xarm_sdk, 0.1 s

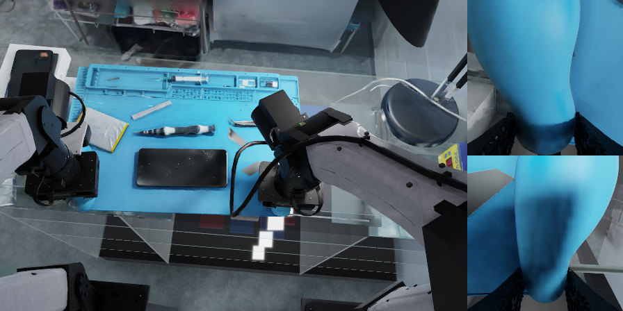R 201 -86 24, -2 4 -100, 1 -100 -4, 36. L 182 267 37, -5 3 -100, 17 -99 -4, 49. Camera 1 0 702, 38 1 -93, 8 -100 2
right.set_servo_cartesian([201.4, -86.1, 23.9, -177.8, 1.3, 0.4])
right.set_gripper_position(327)
left.set_servo_cartesian([181.9, 267.3, 37.4, -177.7, 2.3, 9.7])
left.set_gripper_position(440)

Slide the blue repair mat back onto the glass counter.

right.set_servo_cartesian([213.0, -83.0, 26.9, -178.8, -0.1, -2.4])
right.set_gripper_position(0)
left.set_servo_cartesian([207.4, 271.9, 34.4, -178.5, 0.4, 6.9])
left.set_gripper_position(39)
